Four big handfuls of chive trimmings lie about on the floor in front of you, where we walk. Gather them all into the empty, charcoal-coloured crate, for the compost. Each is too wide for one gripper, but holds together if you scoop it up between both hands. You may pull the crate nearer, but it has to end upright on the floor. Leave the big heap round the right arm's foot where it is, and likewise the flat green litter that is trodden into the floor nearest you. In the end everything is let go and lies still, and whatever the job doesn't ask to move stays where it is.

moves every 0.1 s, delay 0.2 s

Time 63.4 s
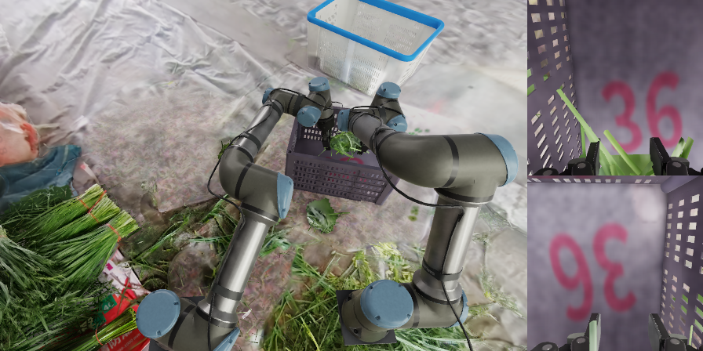C556 R601753453494600495478494403045 L570755461525596488522507597045

R502512499 L502511499
R502512499 L502512499
R502512499 L502512499500500501500
R503512499 L502512499
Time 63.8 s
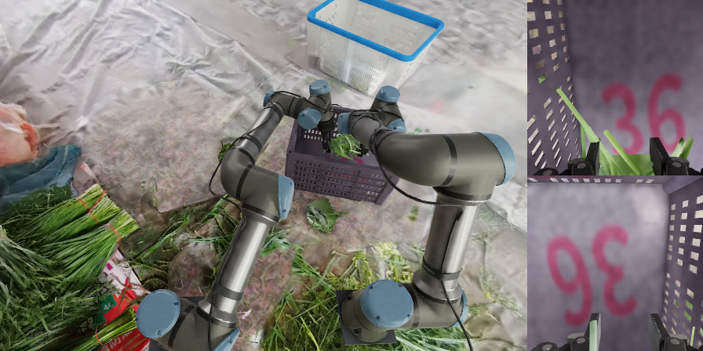C556 R602757453494600495478494403045 L571759461525596488522507597045

R502512499499500501500 L502512499
R502512499 L502511499
R502511499 L502512499
R502511499 L502512499500500501500
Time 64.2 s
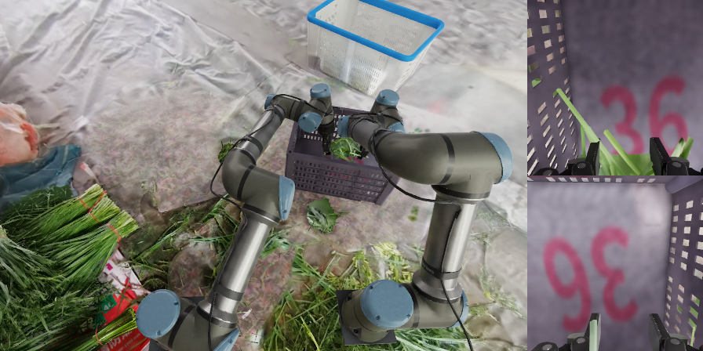C556 R603761453494600495478493403045 L572763461524596488522507597045

R502512499 L502512499
R502512499 L502510499
R502512499 L502511499
R502512499 L502512499499501501500
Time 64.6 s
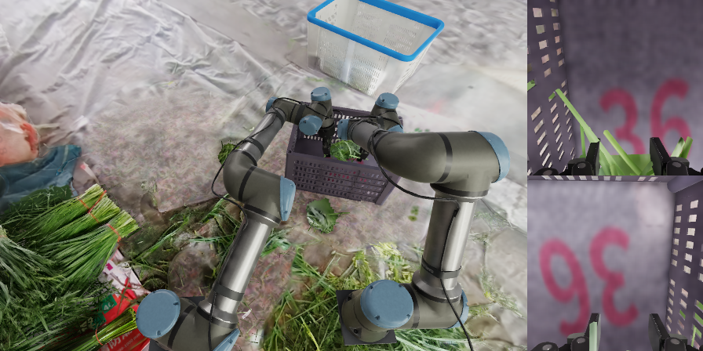C556 R604765453493600495478493403045 L572767461524596488522507597045

R502512499 L502512499
R502512499 L502511499
R502512498 L502511498
R502512498 L502512499
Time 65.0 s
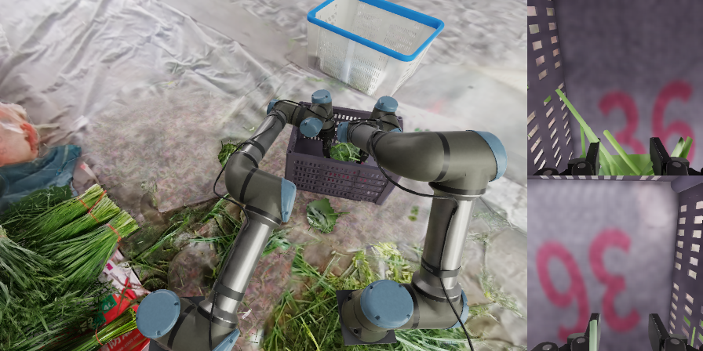C556 R604769453493600495478493403045 L573770461523596487522508597045

R503511499 L502512499500500501500
R503511499 L502512499
R502511499 L502511499
R502512499 L502511499
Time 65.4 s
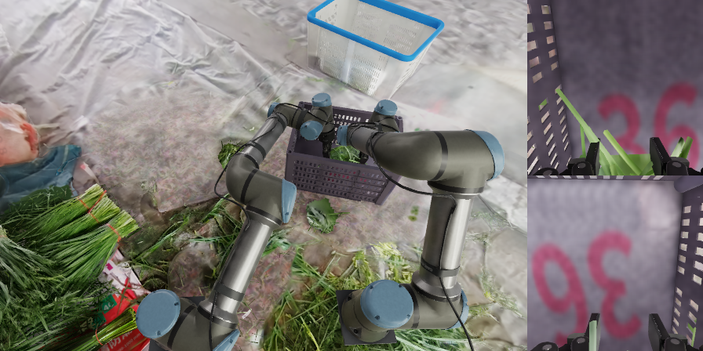C556 R605773452493600495478493403045 L574774460522597487522508597045

R502512499 L502512499
R502512499 L502512499500500501500
R502512499 L502512499
R502512498499500500500 L502511499
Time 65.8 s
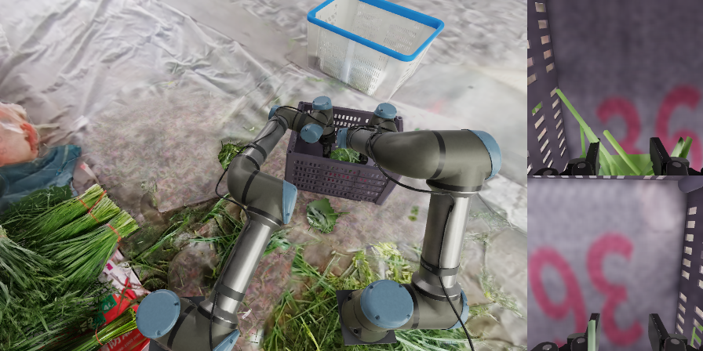C556 R606777452493600495478493403045 L574778460522597487522508597045

R502512498 L502511499
R502512499 L502512499
R503511500 L502512499500500501500
R503511500 L502511499
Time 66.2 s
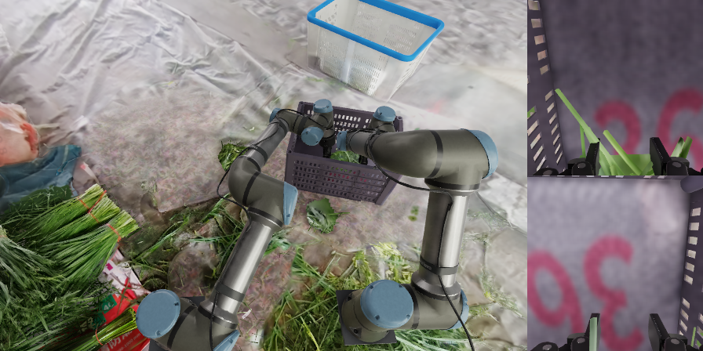C556 R606781452493600494478492403045 L575782460521597487522508597045

R502511500 L502510499
R502512499 L502511499
R502512499 L502512499
R503512498 L502511499500500501500
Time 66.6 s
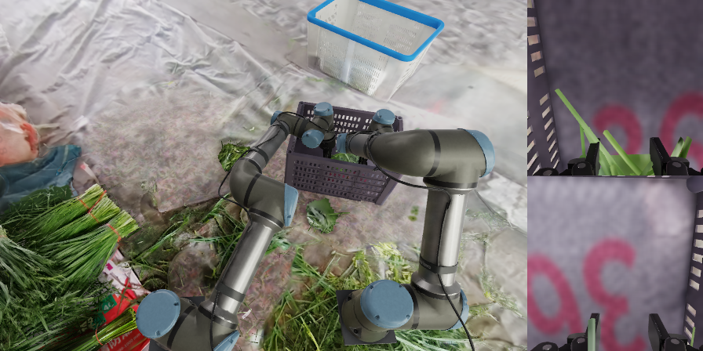C556 R607785452493600494478493403045 L575786459521597487522508597045

R502512499 L502511499
R503511499 L502511499
R502511499499500501500 L502511499
R503511499 L502510500
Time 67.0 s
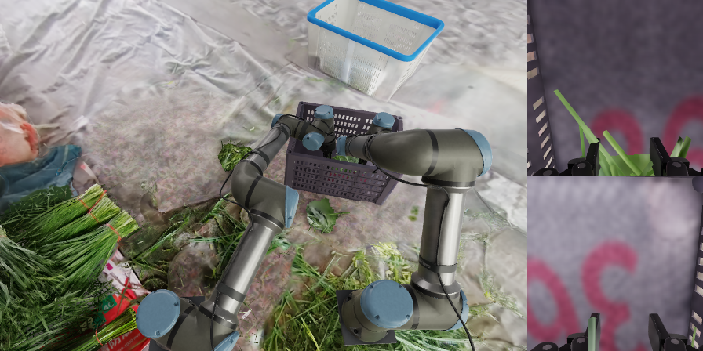C556 R607789451493600494478492403045 L576790459520597487522508597045

R502510499 L502510500
R501507499 L502507500500500501500
R501506500 L502506499
R501507499 L501506499
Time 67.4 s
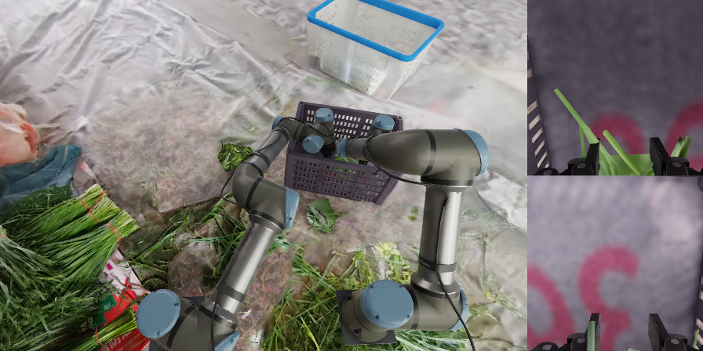C556 R608792451493599493478492403045 L576793459520597487522508597045

R501508499 L501507499
R501507500 L501508499
R501507499 L501506500
R501506499 L501505499
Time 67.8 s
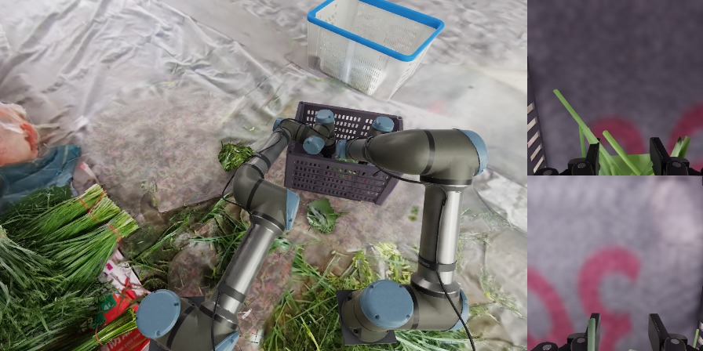C556 R608794451493599493478492403045 L577795459519597487522508597045

R501505500 L501505500
R501505499 L501504499
R501504499 L501504500
R501503500 L501503499
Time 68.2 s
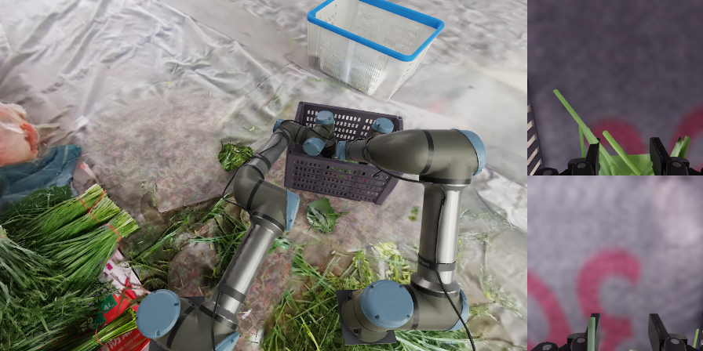C556 R609796451493599493478491403045 L577797459519597487522508597045

R501504500 L501502500
R501504500 L501503499
R501503500 L501504499499500501500
R501503500 L501504499
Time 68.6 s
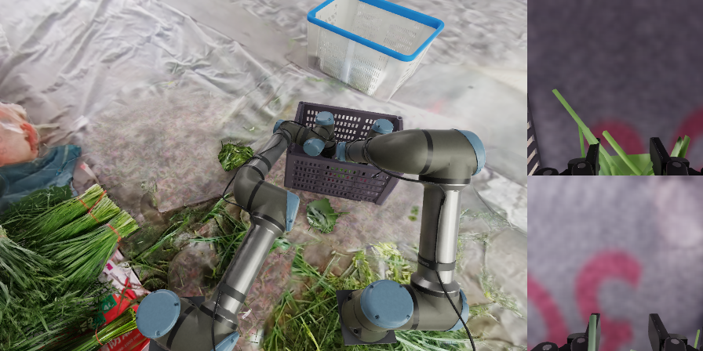C556 R609797451493599493478491403045 L577798459519597487522508597045

R501503500 L501503499
R501504499 L500503499
R501503500 L501503500
R501503500 L501503500
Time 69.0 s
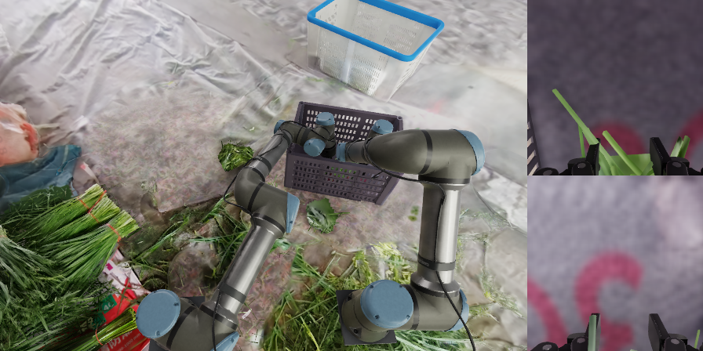C556 R609798451493599493478492403045 L577799459518597487522509597045

R501504500 L500504500
R501503500 L500503499
R500502500 L500502499
hold
